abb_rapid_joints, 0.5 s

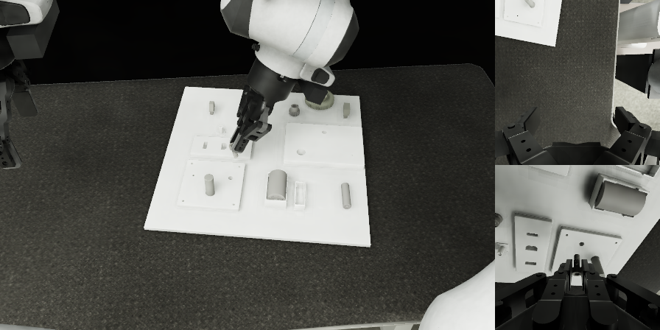R joints -3 22 21 -125 31 138 33, 498 -14 91, -17 44 -88, -98 -9 15, 12. L joints 1 -40 1 -154 0 111 46, 323 255 296, -4 -1 -100, -100 -1 4, 85. Camera -124 14 706, 67 -4 -74, -8 -100 -1
T_ROB_R: MoveAbsJ [-3.1,21.9,20.6,-124.6,31.4,137.9,33.2], vmax, fine, tool0;
T_ROB_R: g_MoveTo 11.6;
T_ROB_L: MoveAbsJ [0.7,-39.9,0.7,-153.7,-0.4,111.4,45.9], vmax, fine, tool0;
T_ROB_L: g_MoveTo 84.9;

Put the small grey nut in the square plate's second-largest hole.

T_ROB_R: MoveAbsJ [-8.7,23.6,25.1,-128.2,44.5,140.4,19.8], vmax, fine, tool0;
T_ROB_R: g_MoveTo 0.0;
